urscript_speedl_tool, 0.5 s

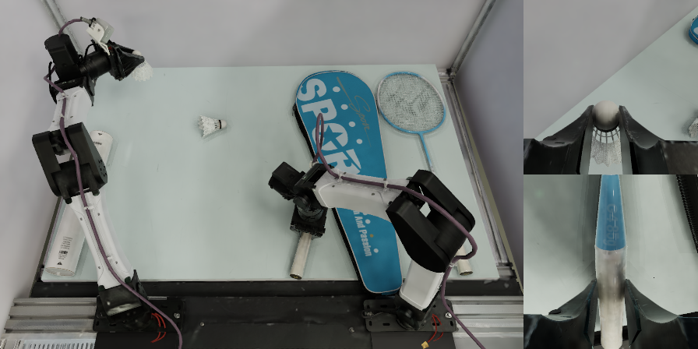R 92 927 380, 11 97 20, 96 -4 -29, 26. L -353 747 817, 70 9 71, 71 5 -71, 23. Camera 947, -2 86 51, 100 2 0

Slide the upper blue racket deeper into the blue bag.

speedl(in_tool([0.005, 0.087, 0.005, 0.05, -0.01, -0.18]), a=5) # right
rq_move(215) # right
speedl(in_tool([0.000, 0.000, 0.000, 0.00, 0.00, 0.00]), a=5) # left
rq_move(220) # left
